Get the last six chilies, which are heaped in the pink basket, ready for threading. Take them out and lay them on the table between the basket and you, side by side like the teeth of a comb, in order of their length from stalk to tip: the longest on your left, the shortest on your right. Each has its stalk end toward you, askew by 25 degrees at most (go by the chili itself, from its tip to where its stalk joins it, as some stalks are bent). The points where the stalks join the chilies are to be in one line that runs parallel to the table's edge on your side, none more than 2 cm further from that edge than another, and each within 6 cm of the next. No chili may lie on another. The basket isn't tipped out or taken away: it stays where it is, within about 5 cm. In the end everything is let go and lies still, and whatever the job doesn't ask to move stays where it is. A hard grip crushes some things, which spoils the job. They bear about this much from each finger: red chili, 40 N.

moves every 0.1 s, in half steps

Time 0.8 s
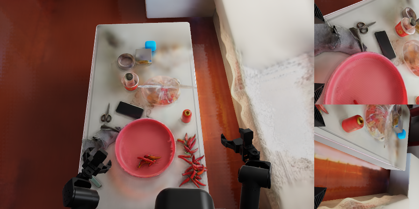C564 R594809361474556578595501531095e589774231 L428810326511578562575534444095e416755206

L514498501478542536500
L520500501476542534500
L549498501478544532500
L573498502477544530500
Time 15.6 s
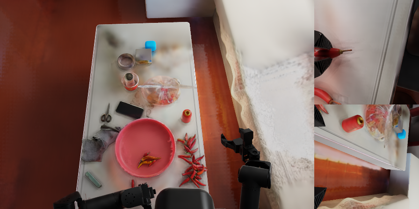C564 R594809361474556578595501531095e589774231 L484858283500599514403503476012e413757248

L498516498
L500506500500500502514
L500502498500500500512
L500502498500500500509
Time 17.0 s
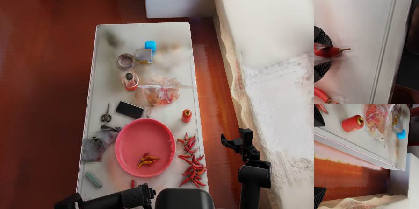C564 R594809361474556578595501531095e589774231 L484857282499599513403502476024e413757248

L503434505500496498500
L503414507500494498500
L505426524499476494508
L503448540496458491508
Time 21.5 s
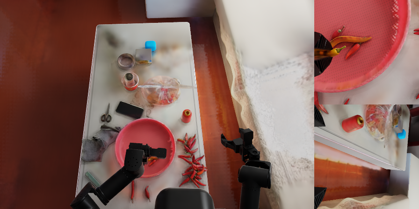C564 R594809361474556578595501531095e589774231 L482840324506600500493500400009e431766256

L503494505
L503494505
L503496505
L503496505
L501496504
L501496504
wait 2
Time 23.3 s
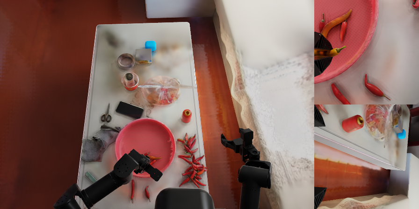C564 R594809361474556578595501531095e589774231 L480840311505600502435505424009e416758253

L490502434503560505500
L490500436503560505500
L486500435501558504500
L488500436501558504500
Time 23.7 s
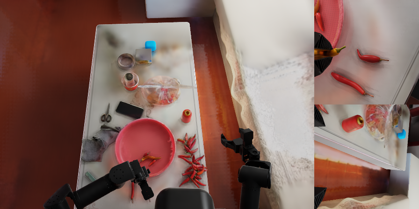C564 R594809361474556578595501531095e589774231 L478840298503600503409504460009e409752252

L487502438503558505500
L492500437501558504500
L490506442501560504500
L491512451501560504500
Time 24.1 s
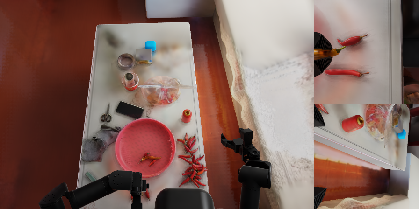C564 R594809361474556578595501531095e589774231 L476841286501600504400501503009e406748253

L492536463501550506500
L496558474501544504500e523522507
L496568483500526502500
L496568489498508502500
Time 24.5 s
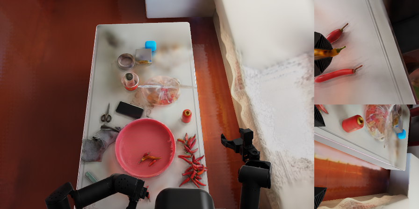C564 R594809361474556578595501531095e589774231 L476852282501600505404499529009e409751254

L495556493
L497544493
L497528495
L499516496
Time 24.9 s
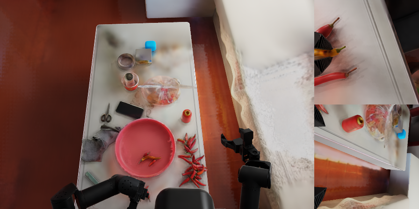C564 R594809361474556578595501531095e589774231 L476859282500600505404499530009e412754254

L499508496500500502512
L499504496500500500512
L499502496500500500509
L497502497
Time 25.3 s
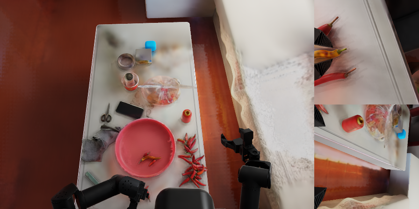C564 R594809361474556578595501531095e589774231 L475860282500600505405499530019e412754254

hold
hold
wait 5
L500482500
L500462500
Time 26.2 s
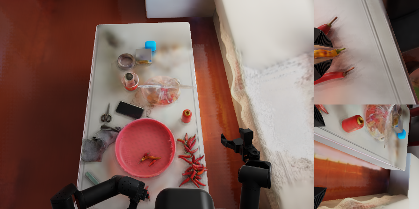C564 R594809361474556578595501531095e589774231 L475858281499600504404498529019e411753254

L503432505500496498500
L504412509500492498500
L507426522500474498513
L511446533500458498513
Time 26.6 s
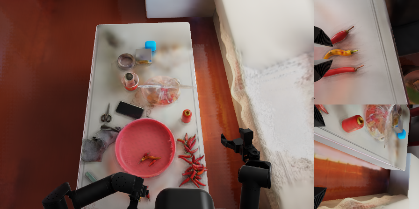C564 R594809361474556578595501531095e589774231 L476843283499600503401499515026e407750253

L512474546500448498509
L517492559500444498500
L518498566498440498500
L519498572500440498500
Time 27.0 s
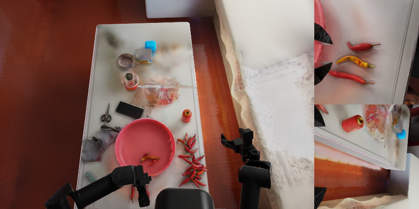C564 R594809361474556578595501531095e589774231 L479841296499600503404499473031e411753253

L518500574500440500500
L521500572498440500500e551542503
L521500572500440498500e554542504
L521500572500440498500
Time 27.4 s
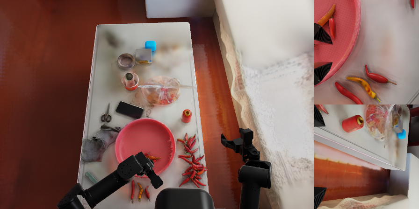C564 R594809361474556578595501531095e589774231 L483841311498600502425499434031e421761254

L519500572500440500500
L518498576500440500500
L517500569500440500500
L516500567502440500500
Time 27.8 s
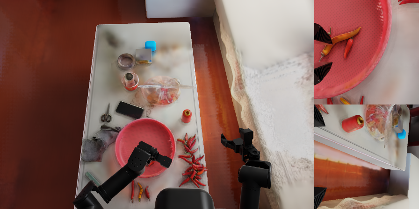C564 R594809361474556578595501531095e589774231 L486842325496600501461499408031e435767259

L513516550500446500500
L510530537500452500500
L504532519500470500500
L502528509500486500500
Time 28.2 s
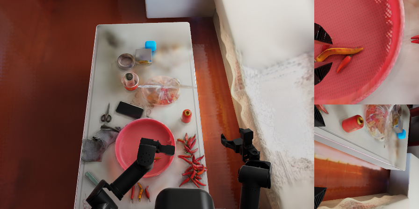C564 R594809361474556578595501531095e589774231 L488847332496600500489500401031e446769262

L497520503e499494512
L502512500e493492513
L497502505
hold
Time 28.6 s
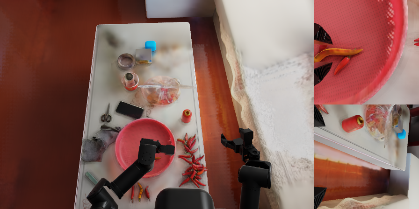C564 R594809361474556578595501531095e589774231 L488849332496600500490499400031e446768263

hold
hold
L500516502501502496494
L500532502500502492494
L495540497
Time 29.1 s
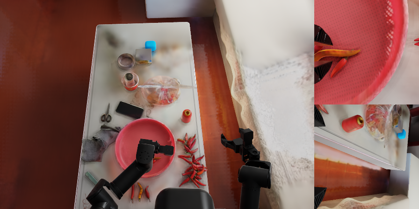C564 R594809361474556578595501531095e589774231 L488853333499600500489500401027e446768263

L494540499
L502530498
L500520498
L502510500500500498480
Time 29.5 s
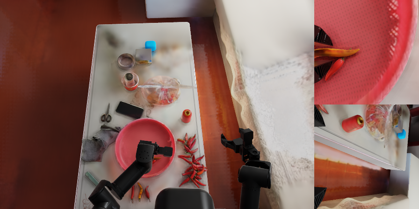C564 R594809361474556578595501531095e589774231 L487859332500600500489500401023e448769263

L502502500500500498480
L502500498500498500487
L502500498500500500495
L502500498500500500495e495496505
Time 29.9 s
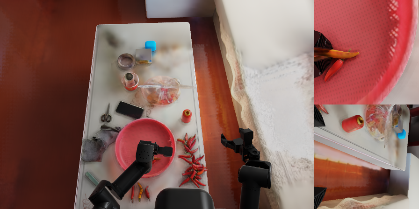C564 R594809361474556578595501531095e589774231 L487859332500600500490500400011e448769263

hold
L500488500
L500476500
L500446502
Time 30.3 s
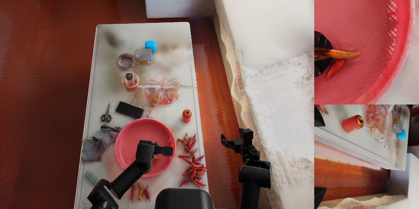C564 R594809361474556578595501531095e589774231 L487855332500600499490499401011e446768263

L502422502
L505418505
L505424505
L501458504
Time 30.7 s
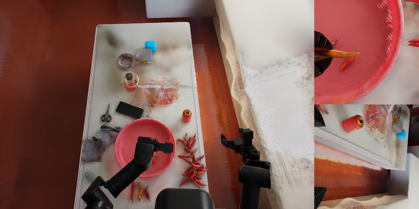C564 R594809361474556578595501531095e589774231 L487841332500600500490500400011e441767264

L503486505e488492510
L500500500
hold
hold
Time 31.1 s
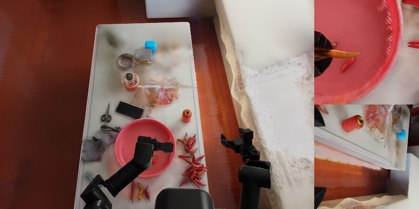C564 R594809361474556578595501531095e589774231 L487840332500600500490500401011e440766264

hold
hold
hold
hold
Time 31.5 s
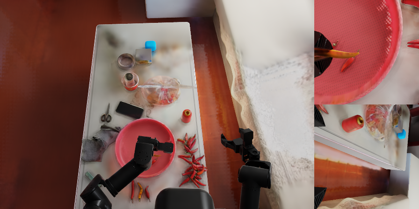C564 R594809361474556578595501531095e589774231 L487840332500600500490500401011e439765265

Le483484519
Le469466538
L497496503e467456548
Le470452551
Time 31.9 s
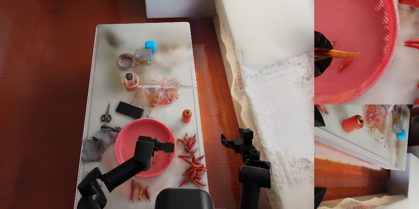C564 R594809361474556578595501531095e589774231 L489840332502600499489500401011e436760271

L489500502e469444555
L481500504e470436559
L477502501501498506490e474430562
L478504497e480426563
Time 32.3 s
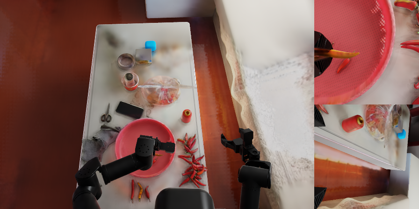C564 R594809361474556578595501531095e589774231 L490839333502600501488501401011e433753279

L477506495499496504491e483416566
L479504495e488404573
L475504494499496506491e492390582
L469506493498494508491e498374590
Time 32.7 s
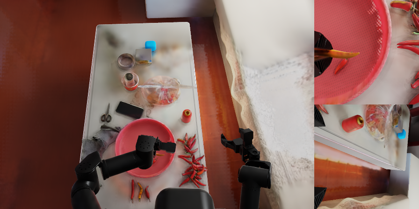C564 R594809361474556578595501531095e589774231 L492839334504600501487501401010e432748284

L463506492498494508491e507360596
L459506491498492510491e516346602
L451506491498492510491e525332606
L442506493497490512491e522342595
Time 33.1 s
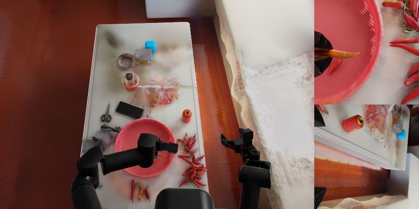C564 R594809361474556578595501531095e589774231 L496839333506600500484501401010e433743288

L433506495499486514491e519352586
L427504498499484514491e515362577
L420504498500484516491e513372569
L416502501500482516491e509384559
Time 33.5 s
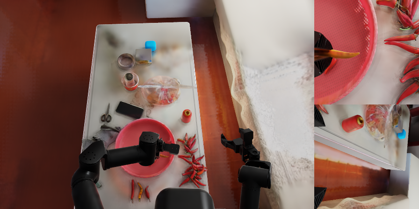C564 R594809361474556578595501531095e589774231 L499840332507600499482501402010e435737292

L413502503500482516491e507394553
L411502503500482516491e504406544
L411502504500482516491e500418537
L411502504502482517491
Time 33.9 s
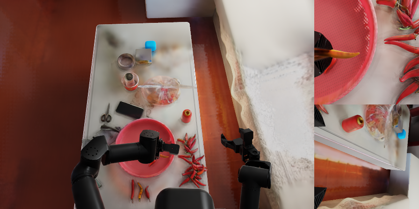C564 R594809361474556578595501531095e589774231 L498839332507600500483501402010e436732296

L413502505502482517491
L423504495498484516491e499448520
L434506493497486514491e501450521
L429504498499488514491
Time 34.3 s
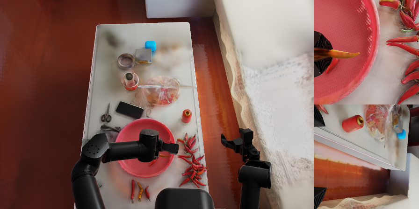C564 R594809361474556578595501531095e589774231 L497839332507600500484501401010e436728297

L422504501500486516491
L423504497500486516491
L452502493498490510491
L474502488495492505491
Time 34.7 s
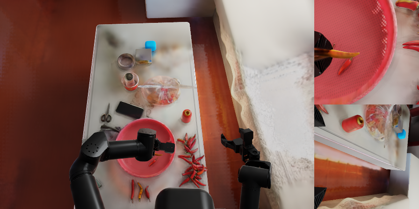C564 R594809361474556578595501531095e589774231 L489840334501600501488502401010e436726298

L484502488495494503491
L489502493
L495502497
L497500497
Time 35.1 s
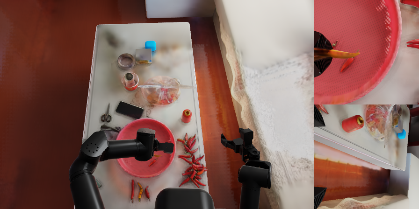C564 R594809361474556578595501531095e589774231 L488840333500600500490500401010e435725298

hold
hold
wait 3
L494500490500492500491
L486500480500484500491
